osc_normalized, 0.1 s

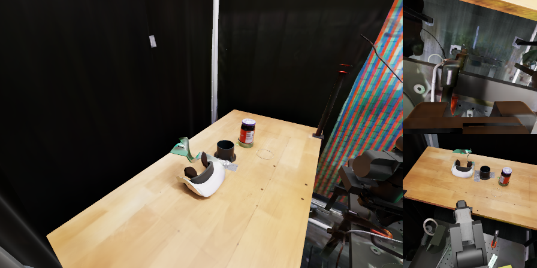R 137 84 11, 4 3 -100, 30 -96 -2, 21. Camera 358 652 474, 56 -66 -49, -77 -64 -1

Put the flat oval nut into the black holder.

[0.000, -0.003, 0.000, -0.010, -0.006, 0.009, 1.00]
